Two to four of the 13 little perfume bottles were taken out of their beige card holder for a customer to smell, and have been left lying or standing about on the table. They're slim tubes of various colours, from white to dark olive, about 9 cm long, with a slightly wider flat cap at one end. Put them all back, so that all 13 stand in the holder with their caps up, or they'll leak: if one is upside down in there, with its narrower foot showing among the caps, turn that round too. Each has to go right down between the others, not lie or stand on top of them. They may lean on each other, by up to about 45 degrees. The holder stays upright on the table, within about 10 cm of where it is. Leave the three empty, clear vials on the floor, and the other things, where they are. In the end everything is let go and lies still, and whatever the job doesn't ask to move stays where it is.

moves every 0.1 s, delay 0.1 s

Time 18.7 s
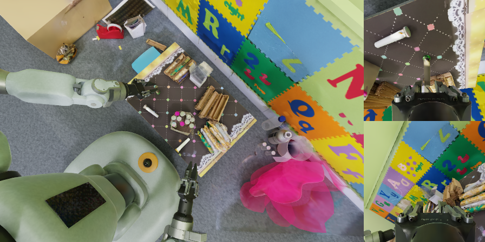C580 R512693245520515597556579476032e441657104 L471726330564570532456499590029e339641307

L501500500500500500493
L501500499500500500493
L501500499500500500493
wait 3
R498501507500498497500 L500490498
R496502513500496493500 L501480497
R495501517502493486500 L505475490496498496490
R494501518503490480500 L507476484492497492490
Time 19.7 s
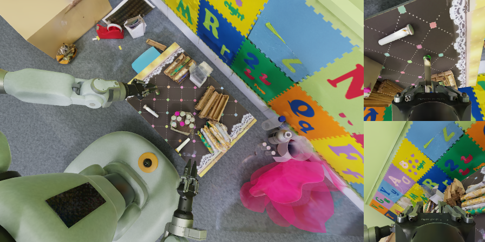C580 R511694247519515597561576477032e443659104 L471724329563571532456499590015e339640307

R495503517503488477500 L507480479486494488490
R495503517503487476500 L506482478482492484490
R496503517502487475500 L506483478480492482490
R496502517503487475500 L504485478480492483490
R496501517503487475500 L505484480480491483490
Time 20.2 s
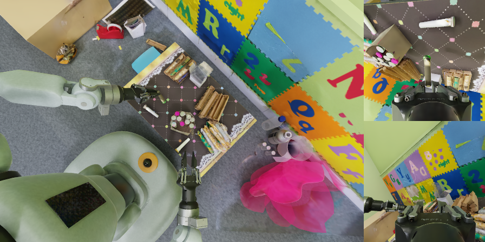C580 R508694257500505600591541498032e459666107 L476713318578559521450538577015e334635305

R496503517503487474500 L506483478480491483490
R495502518503487474500 L505484478480491483490
R496502517503487475500 L505484477480491483490e492507489
R496501517503487475500 L505485478480491483490e493512488
R497502517503487474500e527513520 L506483477479491482490
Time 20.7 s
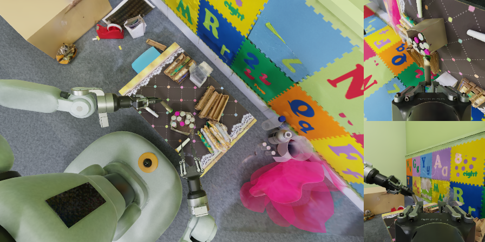C580 R505695265479505598598495522032e475672114 L480704307590539517458577548015e330636302

R496501518503487474500e526512522 L506484478480492482490
R497500518503487475500 L506484478481492483490
R496500518503487475500 L504488482486494488490
R496500518503487474500 L504490485491496493490
R496500518503488476500 L502493492496498496490
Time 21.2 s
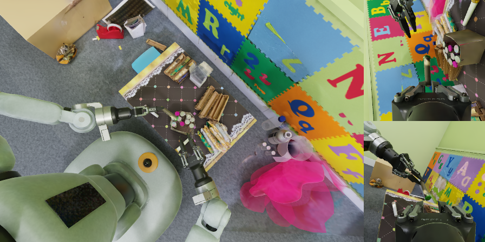C580 R502697273461515591577452541032e489677123 L483696297596520520477596516015e329644296

R496500517503489479500 L501496496e497505493
R496500516502492486500 Le497503494
R496500515501495491500
R497500509501498496500
R498499504
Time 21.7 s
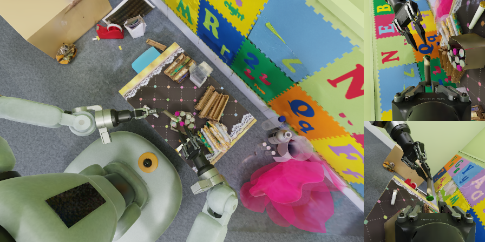C580 R500697280454524585555432549032e497679132 L483695295596518521479597514015e329646294

hold
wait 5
R497502506498501499500
R493503511497503498500
R490500513
R490499511
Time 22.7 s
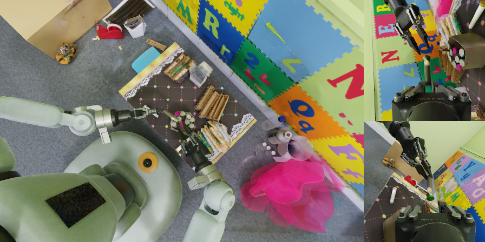C580 R499699283456527586555432549032e496680134 L483695296596518521479597514015e328646294

R494502509
R496502508
R498502505
R498501504
R498502505
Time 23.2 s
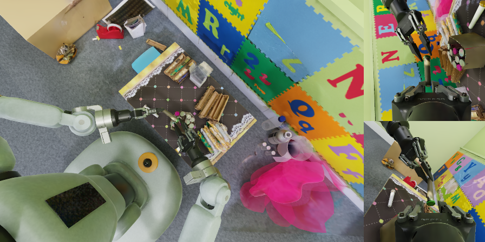C580 R496699287456527586554432549032e495683137 L483695296596518521479597514015e328646294

R497501506
R498501505
R499501503500500500477
R500501502500500500477
R500500501500500500484
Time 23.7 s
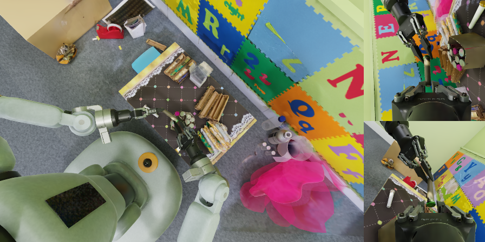C580 R495700289456527586554432549022e495683139 L483695296596518521479597514015e329646294

R500500500500500500491
R500500500500500500491
R500500500500500500491
L500500500500500500518
L500500500500500500518
L500500500500500500515
L500500500500500500505
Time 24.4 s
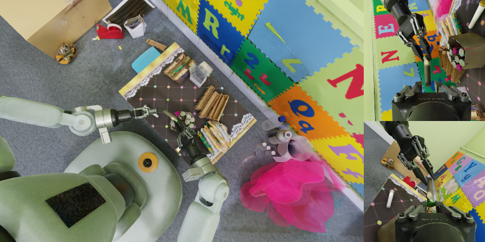C580 R495700289456526586554432549019e495684139 L483695296596518521479597514027e328646294

hold
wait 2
R502499499499499496490 L489498498
R504498498498497492490 L479497496
R505495497498494484490 L476505500497500502500
R506495497497492477490 L478513504495501503500
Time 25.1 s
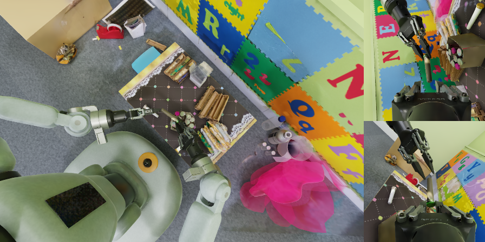C580 R496700289456532584547429552019e497682140 L478694295596518521479597513032e326641295

R505493497497490474490 L482518508490501505506
R505491497497489473490 L485523511484500507506
R505492497497489473490 L488520512480501508505
R504491498497489473490 L488520512477501510500
R503492498497489473490 L488518515476501511500
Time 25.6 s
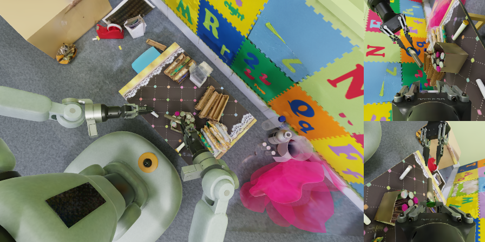C580 R500700287462555575507421561019e508678143 L471703297594531513470595489037e325631298

R503492498497489473490 L488518514475501510500
R504493497496489473490 L488518516476501510500
R504493497496489473490 L488520516476501511500
R504494498497489473490 L488519518476501511500
R503495498497489473490 L489518518476500510500
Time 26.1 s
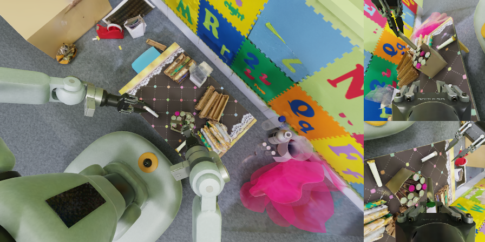C580 R504698285482574564460435564019e519674150 L464714301586551490452572449038e326624301

R502497497496489474490e524482514 L490519518476500510500e507531497
R501498497496488474490e527478514 L490519518475500510500e511538497
R504501496496488472490 L490518520475499509500
R502503497496488473490 L489520520476500510500
R498504497496489476490e515486516 L489521518478500509500
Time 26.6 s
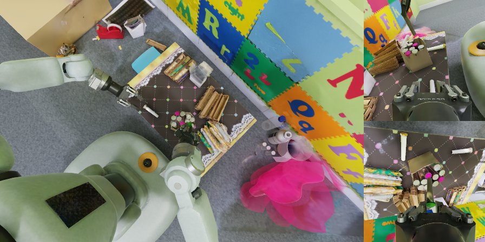C580 R508698283512581558421473555019e528667158 L458724307574554460440526425038e331640300

R498505498496490477490e518483516 L490521518481499508500
R501506497497493483490 L490520516488499506500
R499507497498495490490 L492516513493499504500
R500504498499498496490e509489502 L496509508496499502500
R499501498e509489502 L499503504
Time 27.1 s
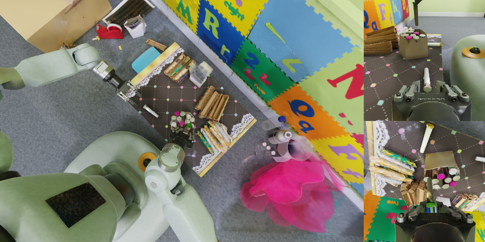C580 R509701282529577556411500546019e533663163 L453733312568550447438500422038e341652302

R501498499
hold
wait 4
R501504500 L502508497501500499500
R501508499501500502490 L505515495
R502519499e505492493 L507519492
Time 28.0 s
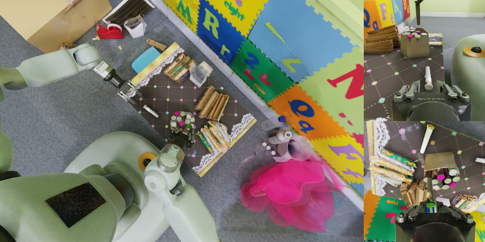C580 R509701282529577557411500545019e535660164 L454734313568550447438501421038e341653302

R503529498e503494494 L508519493
R502533498 L506513496
R500530498 L504508498
R500526497 L503505500
R500521498 L503504500
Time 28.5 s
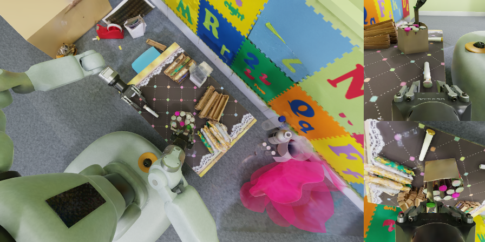C580 R509713282528577558411498545019e535659160 L456741310568550447438500421038e345658301

R500516498 L503503500
R501513499 L502502500500499500471
R501511500 L501501500500499500471
R501510499 L501501499500500500480
R500509499 L501501500500500500491
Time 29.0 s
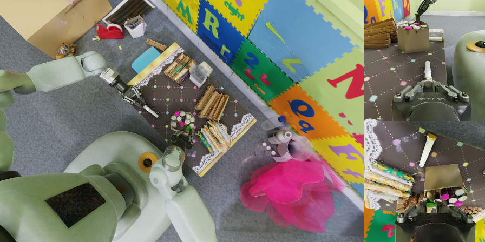C580 R509719282528577557411498546019e534660159 L457742310569550447439500421019e345659300

R500508500 L501501500500500500491
R500508500 L500501500500500500491
R500508500
R500507499
R500504500
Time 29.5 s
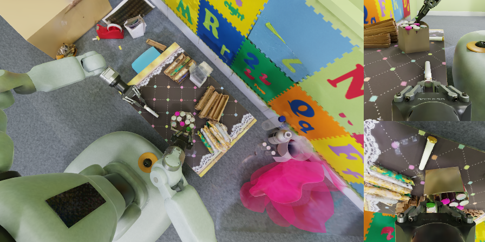C580 R509722282528577557411498546019e533661159 L457742310569550447439500421019e345659300

R500502500
hold
hold
R500501500499500499514 L500490500
R500501500500500499508 L500479500
R499490498500500500505 L500470500504503499490
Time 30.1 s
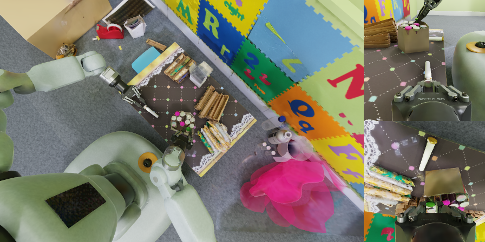C580 R509723282528577557411499546024e533661159 L457741309568550447439500421019e345657301

R499480494 L501467500507506498490
R491475482500501500500 L502466499513511497490
R483476470501501501500 L503466500518515497490
R474491459500504505512 L508465497520518496490
R473503455499508507512 L512466494521519496490
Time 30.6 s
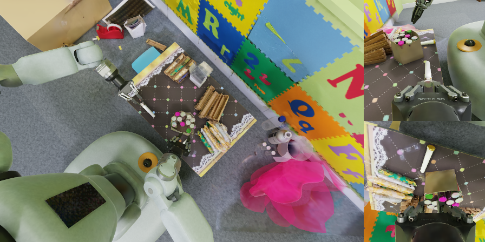C580 R505715273529578556412497548028e533660154 L456727309560560447426516434019e341649304

R476523462499511510509 L515469490522519496490
R481536471499514512500 L517470488522520496490e507498506
R488539479497513511500e482514485 L519472486521520497490e511503507
R492535485497511510500e484513489 L523472485521519496490
R496524492499508507500 L523474484522520496490
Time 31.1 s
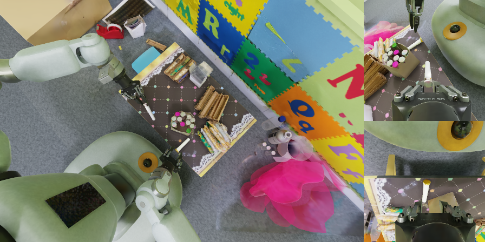C580 R496728258525583549426484565038e527663144 L463715306546578457411537473019e344647308

R498517494499505504500 L521477481521520496490
R499508498 L523478481521520496490
R500502500 L522480481521520497490
L523480480521521497490e529499516
L522481481521521497490e530494517
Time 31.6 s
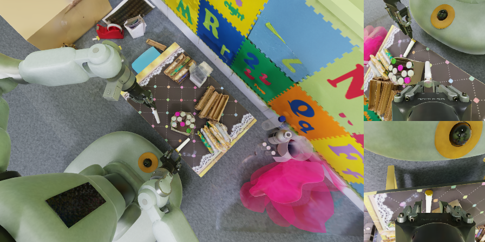C580 R496734256524585546431481570038e525665142 L473707299537589476412542520019e355650313

L522482481522521497490
L522483480522520497490
L523484478521520497490e538494514
L523486479521520498490e539488515
L522490481522521498490
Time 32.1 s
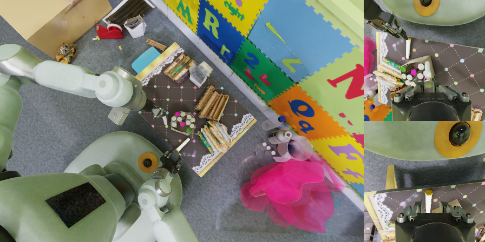C580 R496733256524585546431481570038e524665142 L484700292537593500427529562019e372649319

L523493479521521498490
L521501478518518498490e539493506
L521506479517516498490e537489506
L514507485512512500490
L510506487506508501490
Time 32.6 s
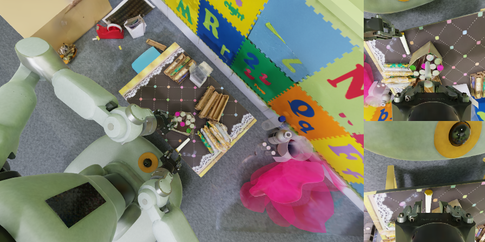C580 R496733256524585547431481570038e524665142 L494699285543588519449506586019e390646323

L505502496503502500490e511490504
L501501498e505490504
hold
hold
hold
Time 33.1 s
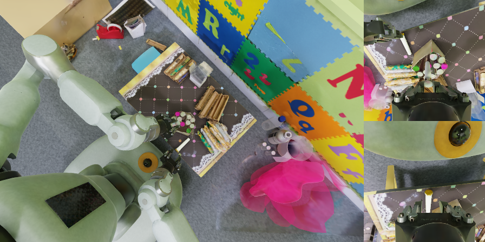C580 R496733256524585546431481570038e524665142 L497700282543588521455501589019e396643324

hold
R501508502501500500500 L500502498499501501490
R502515504 L501504498499501502490
R503521503 L501515500e506488504
R502522504 L501526500e504489504
R502517502 L498531502
R501511500 L497529502
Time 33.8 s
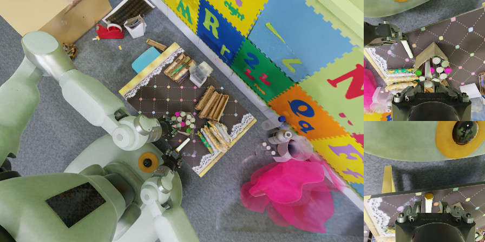C580 R497740258524585548431480570038e523666143 L498707281543588520456501590019e397641325

R501507500 L498524501
R500506501 L498520501e503497501
R500505500 L499514501e505492503
R500503500500500500472 L499510502
R500503500500500500472 L501508501
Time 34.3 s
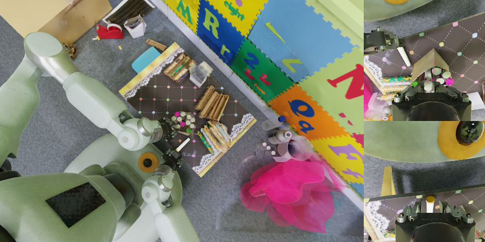C580 R497742259524585547431480570034e523667144 L497717281542589520455501590019e397641324

R500502500500500500479 L501508499
R500502499500500500491 L500508499
R500502499500500500491 L500507499e505494502
R500502499500500500491 L500507499e506493502
R500502499 L500506501
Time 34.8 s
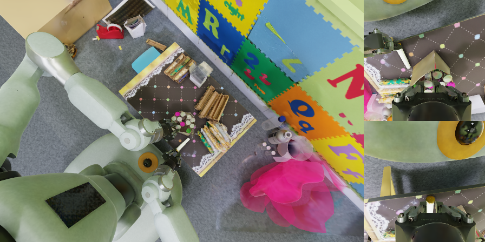C580 R497743259524585548431480570019e523667143 L497720281542589520455501589019e398641324

R500502499 L500505501
R500502499 L501502500
R500502499
R500502499
R500502499
R500502499
R500502499
R500502499
R500502499
R500501499 L500500500500500500514
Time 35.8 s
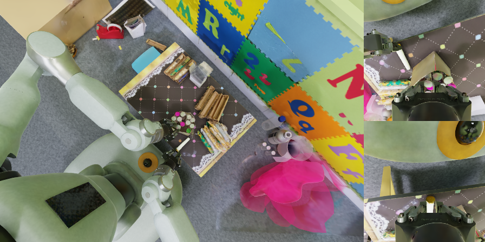C580 R497743259524584548431480570019e523667143 L497722281542589520456501590019e399640325

R500500500 L500500500500500500508
R500490500 L498489500500500500506
R500479500 L496479499
R500470502498503504490 L488473500e493480507
R501467504496506508490 L479476502e484478508
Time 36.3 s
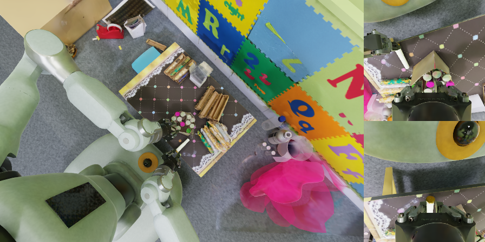C580 R496740257523586545433481571019e524667145 L496717281542589520455501589027e397638325

R503465508493510513490 L470483504
R503465508490514518490 L467489503
R507463513491516519490 L467492503
R510464514492517519490 L469492503
R511467515493518520490e531470525 L476493502
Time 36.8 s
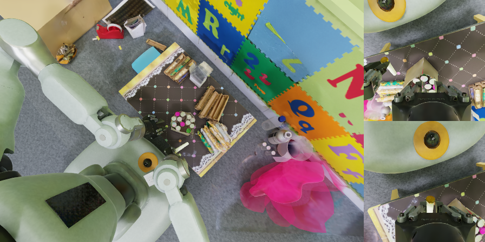C580 R494726256501597524456479587019e527667154 L482710283542589520455501589027e385631328

R515468516494519518490 L482494501e484487501
R516471517494519518490 L491497500e494488502
R512472517495519520490e514482507 L496499500
R514473519497520521490e511485501
R515475519498520521490
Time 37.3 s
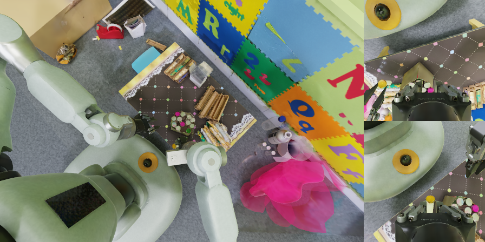C580 R495714261472595516490481598019e537657162 L476709283542588520455501589027e378627328

R514477519499520521490
R512478520500520522490e503493492 Le504493502
R511480520501519523490e503492489 Le505492502
R515482519501518522490
R513490522503518522490
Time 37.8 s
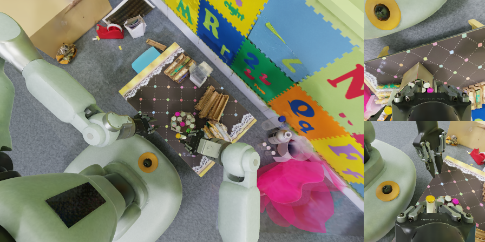C580 R498702270443577528530487595019e538654159 L476709284542588520455501589027e379625329

R513498523504517522490
R508506517503512516490e494507494
R506508512502508510490e498501497 Le505492502
R503506505501503504490 Le505493502
R502502502
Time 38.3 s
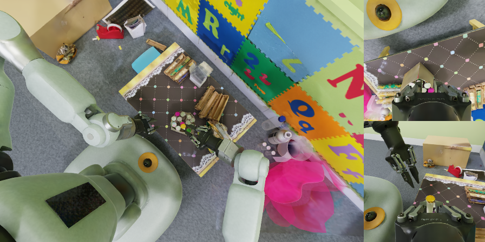C580 R502701280431554547555497584019e535658155 L476709283542589520455501589027e380624329

hold
R499498501
R499498501
R499498501
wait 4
R500502501500500502490
R500504502499500503490
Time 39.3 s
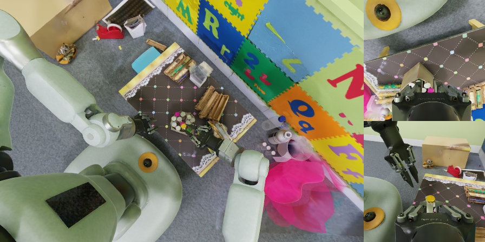C580 R502701280430553548555497584019e534659155 L476709283542588520455501590027e380623329

R501517500
R501527499
R500534498
R500531498e499502502
R500526498e500500502
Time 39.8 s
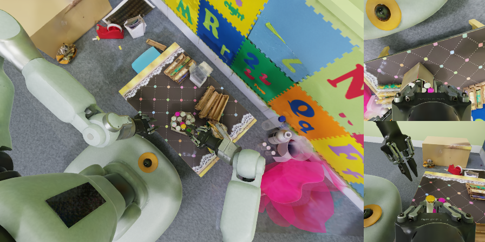C580 R502709281429552548555498584019e533661157 L476709283542588520455501590027e380623329

R501521498
R502515499
R501513499
R501512499
R500511499
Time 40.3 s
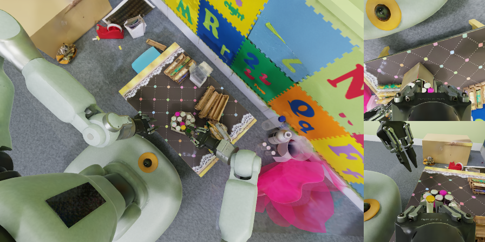C580 R502717281429552548555498584019e532662158 L476709283542588520455501590027e380623329

R500510499
R500510498
R501510498e503497500
R501509498e503496500
R502506498
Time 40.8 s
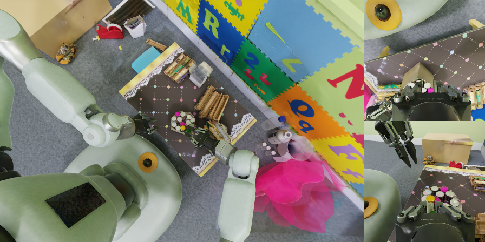C580 R502721281429552548555499584019e532662159 L476709283542588520455501590027e380623329

R502503499
R502502499
R501502499
hold
hold
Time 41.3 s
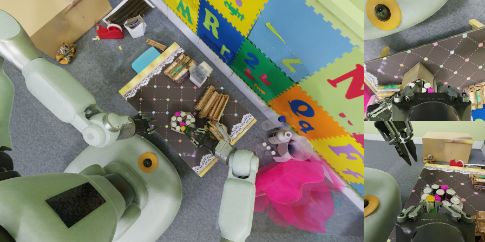C580 R502722281429552547555499584019e532662159 L476709283542588520455501590027e380623329

hold
R501501500500500500514
R501500500500500500508
R500500500500500500506
hold
hold
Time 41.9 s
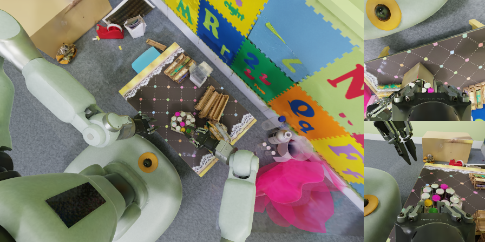C580 R502723281429552547555499583027e533662159 L476709283542588520455501590027e380623329

hold
R502490498
R506479495
R515474491
R521475489
R524481487500501499540
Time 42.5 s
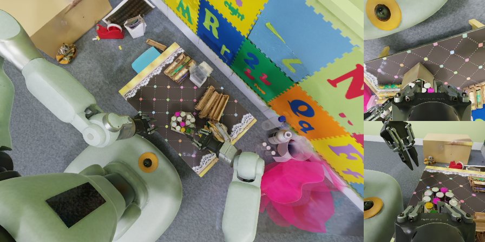C580 R505716278429552547555499584027e534659156 L476709283542588520455501590027e380623329

R524484486500501499540
R519488489501500500533
R514491493501500500514
R508496497500500500505e505490498
R504498499e505492499
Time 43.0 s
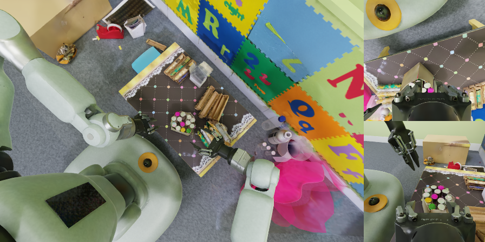C580 R513710273429552547555499584069e536655153 L476709283542588520455501590027e380623329

R502501499
hold
hold
hold
hold
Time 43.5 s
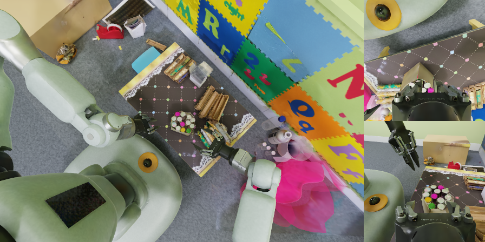C580 R514709272429552547555499584070e537653152 L476709283542588520455501590027e380623329

hold
hold
hold
hold
hold
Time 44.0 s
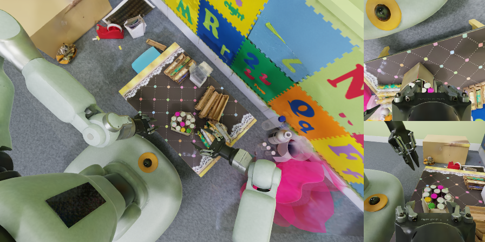C580 R514709272429552547555499584070e537653152 L476709283542588520455501590027e380623329

hold
hold
hold
hold
hold
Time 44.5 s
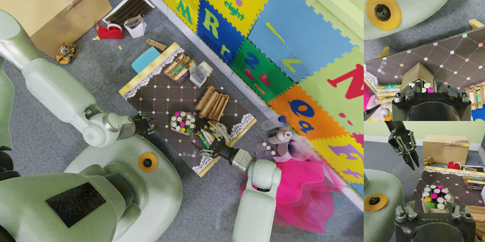C580 R514709272429552547555499584070e537653152 L476709283542588520455501590027e380623329

done
